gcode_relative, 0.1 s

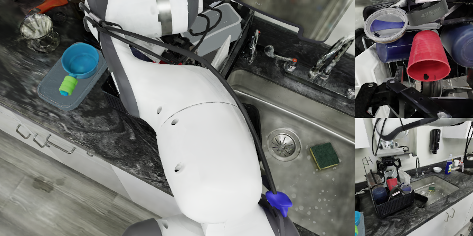R 670 289 278, -1 0 -100, 34 94 -1, 84. Camera 220 101 1000, 38 12 -92, 32 -95 0

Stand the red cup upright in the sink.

G91 G1 X-0.1 Y-0.1 Z-6.5 A0.0 B0.0 C0.0 S83.2
